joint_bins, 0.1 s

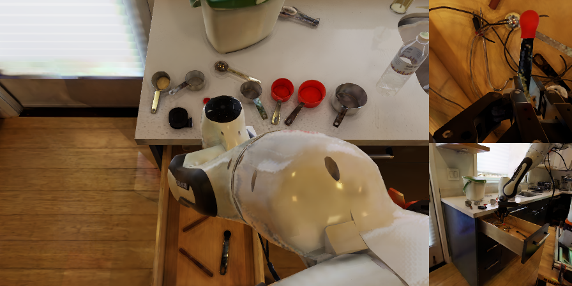R joints 1 16 0 -136 0 153 46, 507 16 -91, -1 0 -100, 71 71 -1, 16. Camera 224 104 691, 44 -11 -89, -24 -97 0

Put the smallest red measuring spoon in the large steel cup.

128 124 128 127 128 125 129 0
